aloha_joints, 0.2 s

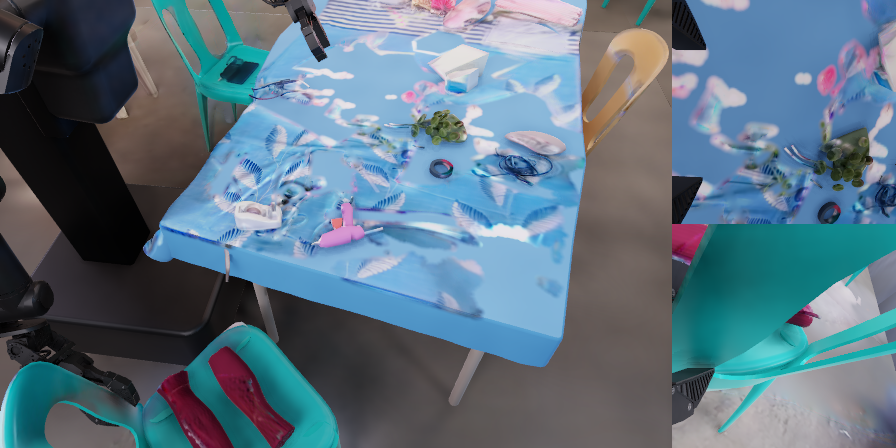R joints 26 -24 10 -37 -98 -27 44, 118 -553 -231, 81 -24 -54, -55 -63 -55, 54. L joints 7 74 6 -122 128 42 52, 437 303 142, 47 -17 -87, 11 -96 24, 108. Camera 653 -825 817, -12 63 -76, 99 16 -2
[0.122, 1.290, 0.102, -2.122, 2.241, 0.740, 0.901, 1.00, 0.462, -0.414, 0.175, -0.638, -1.712, -0.477, 0.777, 0.50]

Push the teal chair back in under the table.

[0.122, 1.290, 0.102, -2.122, 2.241, 0.740, 0.901, 1.00, 0.504, -0.426, 0.174, -0.711, -1.711, -0.488, 0.741, 0.43]
